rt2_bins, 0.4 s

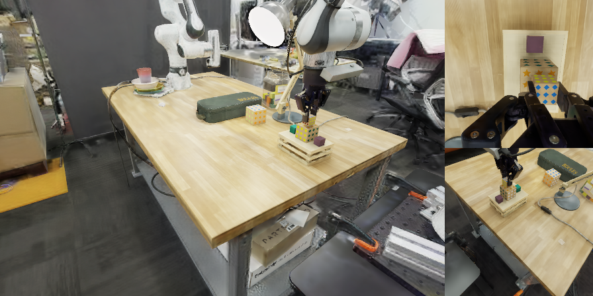R 477 -117 144, -1 -1 -100, 10 99 -1, 29. Camera 16 563 460, 72 -50 -49, -58 -82 -1

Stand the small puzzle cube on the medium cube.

0 128 128 128 128 128 128 254
